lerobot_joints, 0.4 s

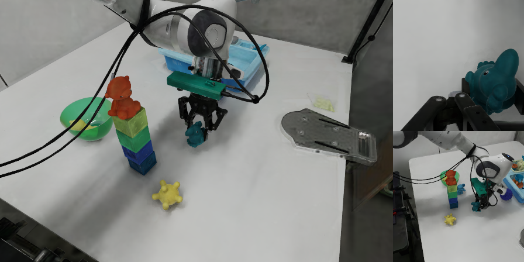R joints -9 65 -8 -67 1 110 -9, 626 -182 67, -37 -2 -93, 6 100 -4, 49. Camera 214 -369 556, 63 29 -72, 43 -90 1
{"j1.pos": -9.0, "j2.pos": 65.0, "j3.pos": -7.8, "j4.pos": -67.0, "j5.pos": 1.0, "j6.pos": 110.3, "j7.pos": -9.4, "grip.pos": 56}

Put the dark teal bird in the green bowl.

{"j1.pos": -2.7, "j2.pos": 45.4, "j3.pos": -7.9, "j4.pos": -92.2, "j5.pos": 2.6, "j6.pos": 125.1, "j7.pos": 0.1, "grip.pos": 10}
